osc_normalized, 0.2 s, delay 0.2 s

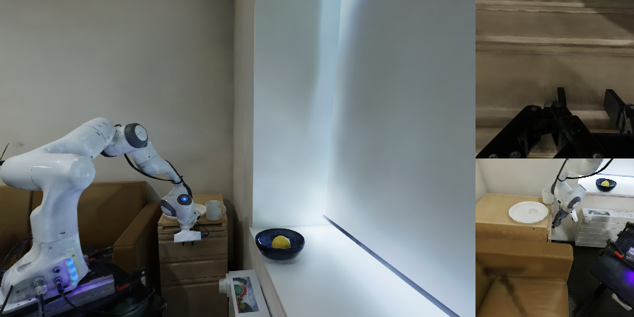R 612 131 87, 32 35 -88, -71 70 2, 47. Camera -199 -850 737, 78 61 -14, 61 -79 0

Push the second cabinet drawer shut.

[-0.003, -0.001, 0.002, 0.000, 0.000, 0.000, -0.07]
